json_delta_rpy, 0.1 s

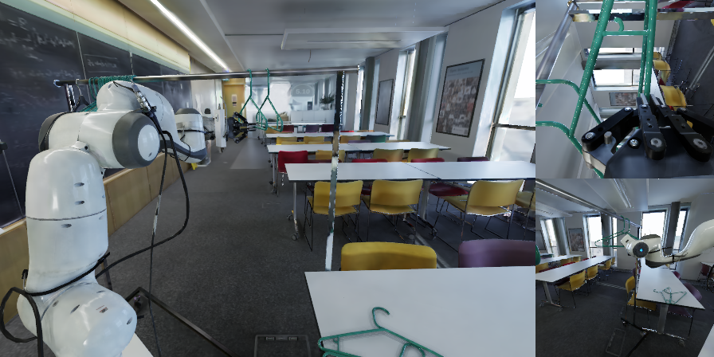R 719 233 645, 90 -45 0, 1 2 -100, 8. Camera -53 -527 734, 72 64 -28, 66 -75 -1

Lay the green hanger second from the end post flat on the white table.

{"arm": {"position": {"x": 0.0, "y": 0.0, "z": 2.1}, "grip": 0.00}}
